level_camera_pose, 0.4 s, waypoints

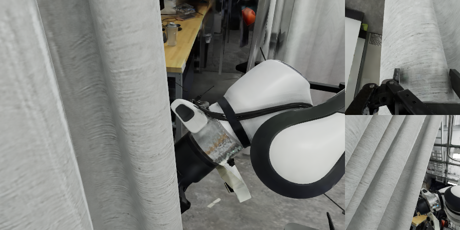R -63 398 347, -70 70 -13, 20 1 -98, 70. Camera 736, 0 51 86, 100 0 0
R484600337430570487520501402070

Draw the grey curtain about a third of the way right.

R482600331431571487518500402034
